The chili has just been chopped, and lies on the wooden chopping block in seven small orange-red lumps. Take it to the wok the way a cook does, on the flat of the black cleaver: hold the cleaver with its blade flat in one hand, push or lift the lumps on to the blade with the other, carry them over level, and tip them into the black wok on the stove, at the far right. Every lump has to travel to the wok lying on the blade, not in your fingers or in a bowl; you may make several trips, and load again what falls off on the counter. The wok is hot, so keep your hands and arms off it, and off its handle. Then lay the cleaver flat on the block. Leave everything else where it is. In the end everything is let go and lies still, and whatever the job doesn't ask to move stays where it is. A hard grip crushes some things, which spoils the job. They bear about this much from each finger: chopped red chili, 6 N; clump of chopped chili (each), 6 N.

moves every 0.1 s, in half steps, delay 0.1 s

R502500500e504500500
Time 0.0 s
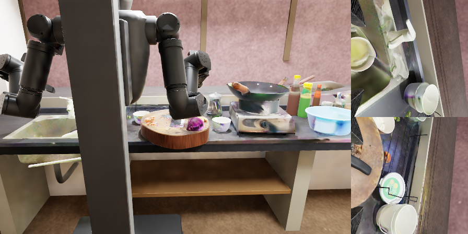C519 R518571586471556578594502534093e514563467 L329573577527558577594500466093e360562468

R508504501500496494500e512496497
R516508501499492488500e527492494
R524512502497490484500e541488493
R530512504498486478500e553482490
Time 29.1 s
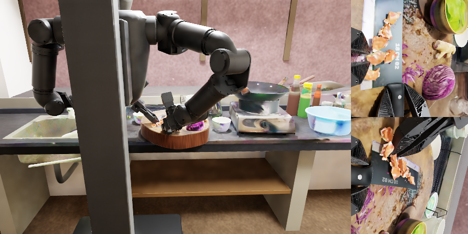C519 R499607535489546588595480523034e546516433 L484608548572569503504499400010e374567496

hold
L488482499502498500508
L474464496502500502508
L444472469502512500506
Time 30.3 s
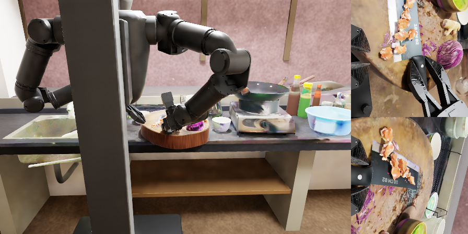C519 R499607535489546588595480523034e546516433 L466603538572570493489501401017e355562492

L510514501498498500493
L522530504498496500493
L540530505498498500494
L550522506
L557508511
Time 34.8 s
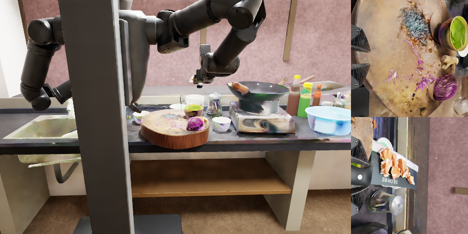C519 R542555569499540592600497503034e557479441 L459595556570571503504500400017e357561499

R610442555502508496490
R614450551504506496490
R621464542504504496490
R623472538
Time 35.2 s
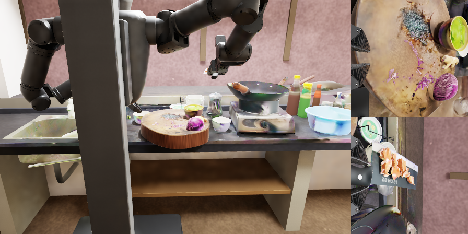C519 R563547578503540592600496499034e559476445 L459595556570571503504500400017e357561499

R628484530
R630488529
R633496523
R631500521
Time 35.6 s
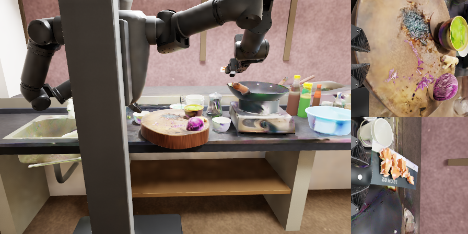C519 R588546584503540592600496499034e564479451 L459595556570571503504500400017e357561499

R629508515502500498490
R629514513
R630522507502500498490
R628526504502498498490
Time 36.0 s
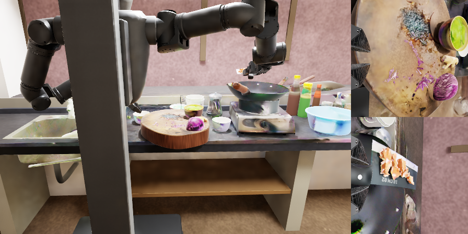C519 R613550586501540592600496501034e570485462 L459595556570571503504500400017e357561499

R614526501
R600522500502500498490
R570514502
R552508502
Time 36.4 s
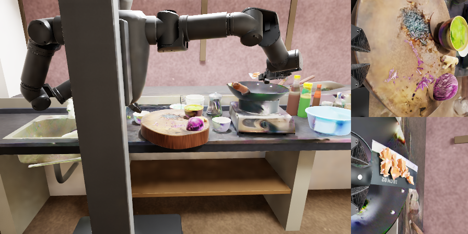C519 R633556586499539592600496503034e574493476 L459595556570571503504500400017e357561499

R526500502
R512494503
R504490502
R504490504
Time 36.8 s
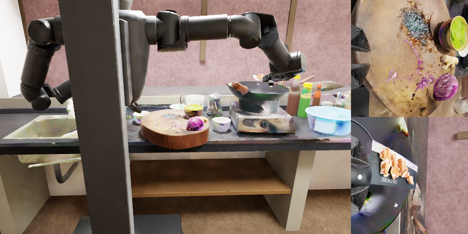C519 R638558586499540592600496503034e575495482 L459595556570571503504500400017e357561499

R504490504
R504490504
R502492502
R502494502
hold
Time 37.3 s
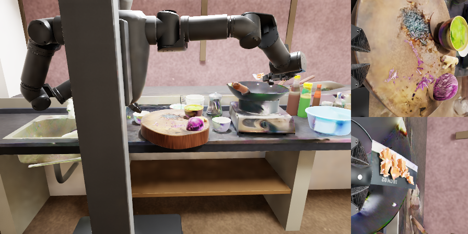C519 R638557587500539592600495502034e575495482 L459595556570571503504500400017e357561499

hold
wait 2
R504510498494498500490
R506518496488498497490
R510532495481500492490
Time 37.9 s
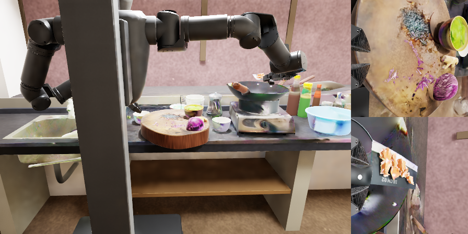C519 R639557586499541591600495503034e575495483 L459595556570571503504500400017e357561499

R516536495477500490490
R516532497475498488490
R516526497477498486490
R516516499479496482490
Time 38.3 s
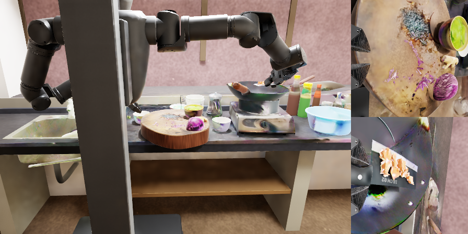C519 R642565585502556583599488506034e575494485 L459595556570571503504500400017e357561499

R514514501480496480490
R512504505484496479490
R507498507486494479490
R510494505486492479490
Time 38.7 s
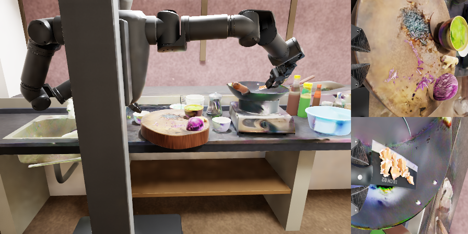C519 R645567586509566574596474512034e575493487 L459595556570571503504500400017e357561499

R512492505486494477490
R508494505489496481490
R502496504493496487490
R502500498495498494490
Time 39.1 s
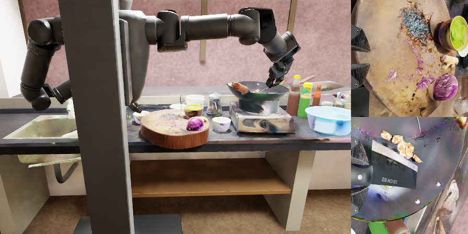C519 R646565587516570569590461518034e575492486 L459595556570571503504500400017e357561499

R502502496
R502502496
R502504496
R502504496
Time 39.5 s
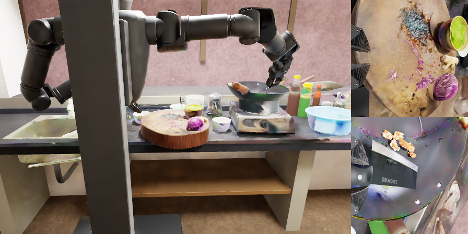C519 R647565587517571568590460520034e575492486 L459595556570571503504500400017e357561499

R502504496
R500502496
hold
hold
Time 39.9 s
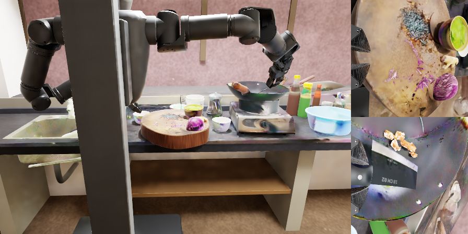C519 R647566586517571568590460520034e575492486 L459595556570571503504500400017e357561499

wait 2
R498496500506502504490
R496494500509502509490
R490486499515502515490
R486480497520504522490
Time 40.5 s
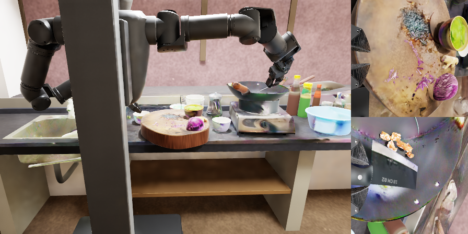C519 R645564587514569571592464517034e575492485 L459595556570571503504500400017e357561499

R484474495526506528490
R482474495529508534490
R466466495531510535490
R448462496531510533490
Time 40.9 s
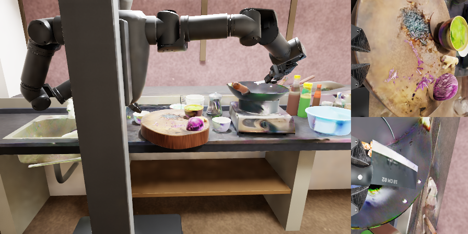C519 R641559586504555583598483506034e574492481 L459595556570571503504500400017e357561499

R402450500524506524490
R365444503515506515490
R343438507509502509490
R339446505506500504490
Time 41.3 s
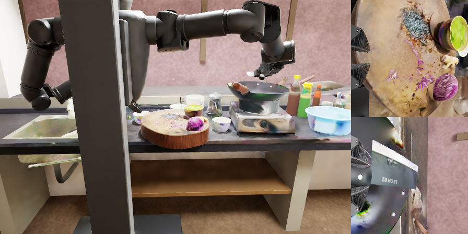C519 R622549585504543590600497497034e570488463 L459595556570571503504500400017e357561499

R338462495
R336472489500498500490
R337486481
R337492477e460496445
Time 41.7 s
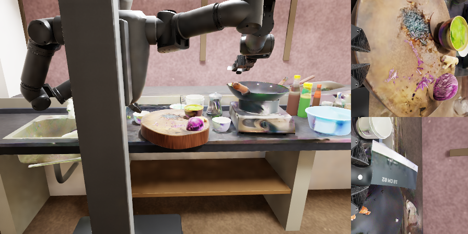C519 R591542584505542590600497495034e563482448 L459595556570571503504500400017e357561499

R340508471e464504451
R340514469
R344532465504494504490
R351550462504492504490
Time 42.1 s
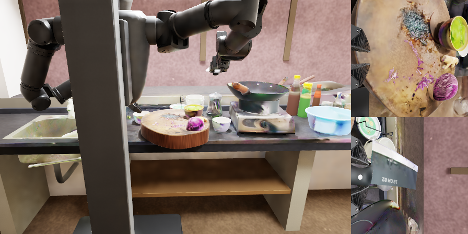C519 R559544578505542591600496496034e556482439 L459595556570571503504500400017e357561499

R363574455500494504490
R367582455502492504490
R367590453502492506490
R370594451500492506490e537560543
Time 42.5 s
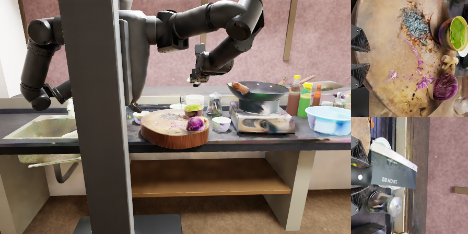C519 R534559569501540592600495501034e557489439 L459595556570571503504500400017e357561499

R370594451500490506490e539574557
R370596449500490506490
R385592455500492506490
R397586460498492506490
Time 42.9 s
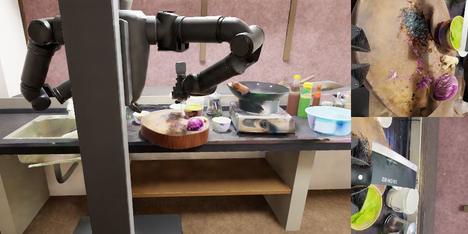C519 R510578559496539592600496506034e561505447 L459595556570571503504500400017e357561499

R432580470498496504490
R460578477496498504490
R482580480494498502490
R489578483494498502490
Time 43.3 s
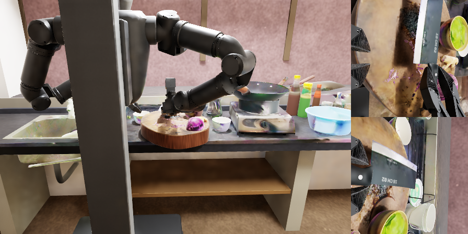C519 R498596553493542590600498508034e556520446 L459595556570571503504500400017e357561499

R495562488
R497544492498500502490
R496526498
R494514502
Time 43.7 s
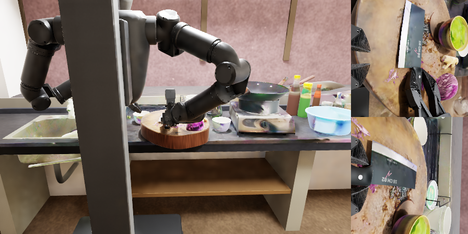C519 R498608550493545589600498509034e551526445 L459595556570571503504500400017e357561499

R494506502
R494504498
R496504498
R496504498
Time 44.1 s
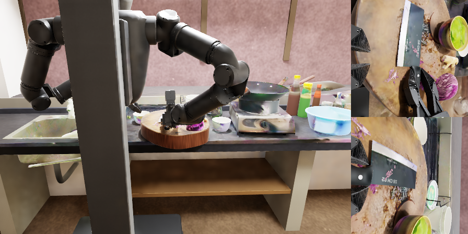C519 R498609550493544589600499508034e550527445 L459595556570571503504500400017e357561499

R496502498
R496502496
R496502496
R496502498
R496502498
R498502498
hold
R500502498500500500527
R500502498500500500527
R500502500500500500523
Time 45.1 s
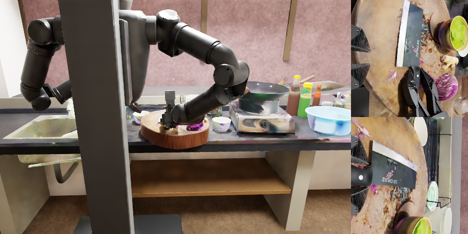C519 R497609550492544589600499509043e550527445 L459595556570571503504500400017e357561499

R502500500500500500510
hold
hold
hold
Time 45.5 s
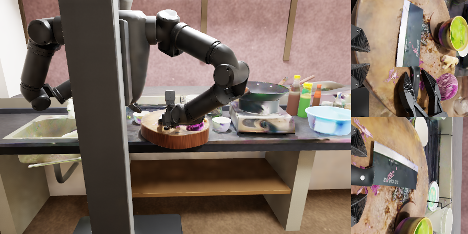C519 R497609550492545589600499509059e551527445 L459595556570571503504500400017e357561499

hold
R500484498
R500470496
R499452492494500500500
R501440490490500499500
R501422490482500499500
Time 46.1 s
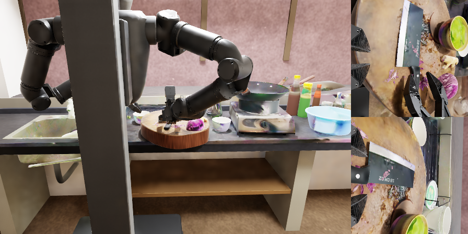C519 R498603549493548588600499509059e555521446 L459595556570571503504500400017e357561499

R505418486472500498500
R496426494480498500500
R496448496488498499500
R502478496492500499500
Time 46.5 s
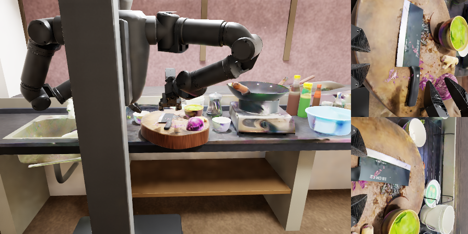C519 R499589546494561579600499508059e564507452 L459595556570571503504500400017e357561499

R498488502e509488515
Re507496513
hold
hold
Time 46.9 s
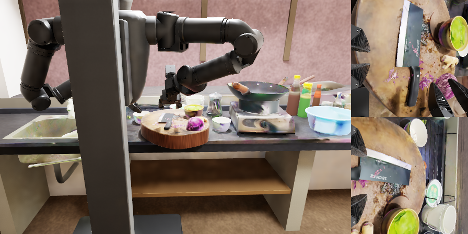C519 R499587546494563578600499509059e566504455 L459595556570571503504500400017e357561499

hold
hold
hold
hold
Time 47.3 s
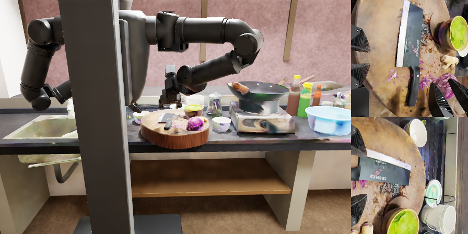C519 R499587546494563578600499509059e566504455 L459595556570571503504500400017e357561499

hold
hold
hold
hold
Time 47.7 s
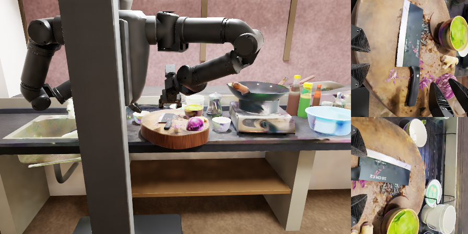C519 R499587546494563578600499508059e566504455 L459595556570571503504500400017e357561499

hold
hold
hold
hold
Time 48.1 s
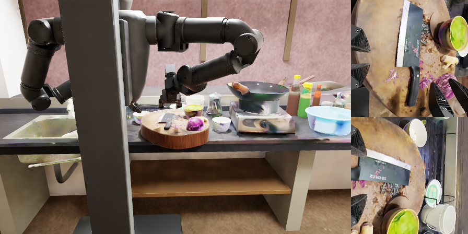C519 R499587546494563578600499508059e566504455 L459595556570571503504500400017e357561499

done
